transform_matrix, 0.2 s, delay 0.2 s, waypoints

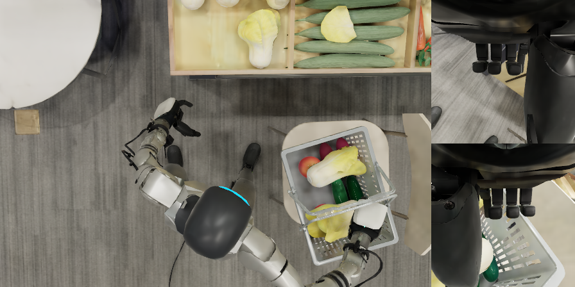R 185 -420 365, -7 8 -99, 97 24 -5, 99, tips -60 47 186, -63 163 191, -53 90 120, -71 98 115, -89 105 108. L 154 192 154, 36 -70 -61, -59 -68 43, 107, tips -27 -42 191, -29 -165 198, -30 -90 129, -51 -94 125, -70 -101 123. Camera 232 105 1731, -7 -2 -100, 54 -84 -2
right matrix: -0.234 0.970 -0.069 0.185 0.968 0.239 0.081 -0.420 0.095 -0.048 -0.994 0.365; gripper: 0.099; thumb: -0.060 0.047 0.186; index: -0.063 0.163 0.191; middle: -0.053 0.090 0.120; ring: -0.071 0.098 0.115; little: -0.089 0.105 0.108
left matrix: 0.723 -0.589 0.362 0.154 -0.204 -0.682 -0.702 0.192 0.661 0.433 -0.613 0.154; gripper: 0.107; thumb: -0.027 -0.042 0.191; index: -0.029 -0.165 0.198; middle: -0.030 -0.090 0.129; ring: -0.051 -0.094 0.125; little: -0.070 -0.101 0.123

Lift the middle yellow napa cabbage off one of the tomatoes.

right matrix: -0.287 0.953 -0.093 0.184 0.955 0.292 0.052 -0.419 0.077 -0.074 -0.994 0.359; gripper: 0.095; thumb: -0.060 0.046 0.186; index: -0.063 0.164 0.191
left matrix: 0.722 -0.589 0.363 0.155 -0.204 -0.683 -0.702 0.192 0.661 0.433 -0.613 0.154
